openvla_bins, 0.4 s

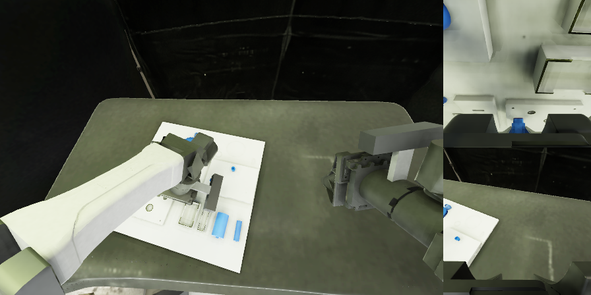R 243 69 390, -7 -34 94, 99 -15 2, 48. L -176 112 529, -35 42 84, -22 84 -50, 17. Camera 543, -5 -51 -86

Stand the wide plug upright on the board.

128 128 128 128 128 128 172 128 128 129 128 128 129 137
